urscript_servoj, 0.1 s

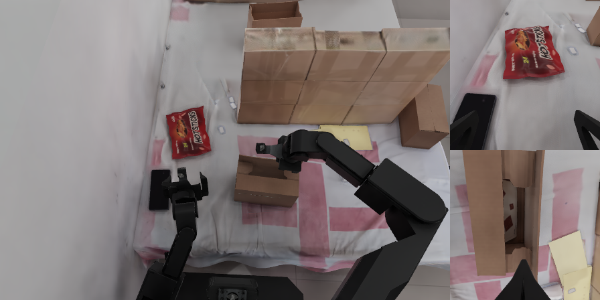R joints -88 38 92 -85 -77 38 70, 490 -145 232, 13 17 -98, 99 -7 12, 0. L joints 8 -3 -20 108 -7 28 -57, 465 164 122, 85 14 -50, 16 -99 0, 99. Camera 69 13 1188, 43 2 -90, 5 -100 0
servoj([-1.5275, 0.6618, 1.6039, -1.4830, -1.3393, 0.6614, 1.2132]) # right
rq_move(255) # right
servoj([0.1311, -0.0543, -0.3418, 1.8789, -0.1252, 0.4893, -0.9952]) # left
rq_move(3) # left

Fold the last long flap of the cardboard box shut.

servoj([-1.5164, 0.5561, 1.6057, -1.2244, -1.2903, 0.7935, 1.1356]) # right
rq_move(1) # left
